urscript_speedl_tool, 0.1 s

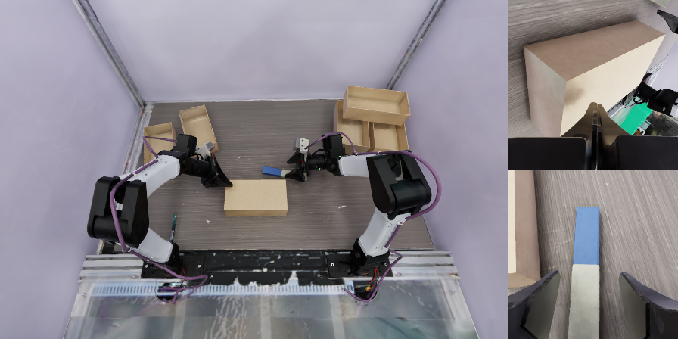R 111 809 461, -91 37 17, 18 -1 98, 61. L -110 769 381, 72 68 15, 65 -73 20, 0. Camera 856, -2 87 49, 100 3 0

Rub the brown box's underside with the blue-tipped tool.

speedl(in_tool([-0.073, -0.007, 0.033, 0.00, 0.00, 0.00]), a=5) # right
rq_move(83) # right
speedl(in_tool([-0.002, -0.012, 0.010, 0.00, 0.00, 0.00]), a=5) # left
rq_move(255) # left
